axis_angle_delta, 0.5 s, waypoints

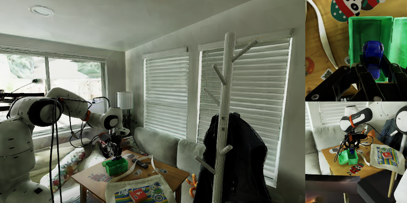R 505 155 97, -1 0 -100, 16 99 0, 31. Camera -34 -735 609, 70 71 -13, 71 -70 0

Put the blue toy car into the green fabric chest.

position: -0.1 -0.1 -4.2; rotation: 0.46 -0.86 0.23 0.5; gripper: 0.0
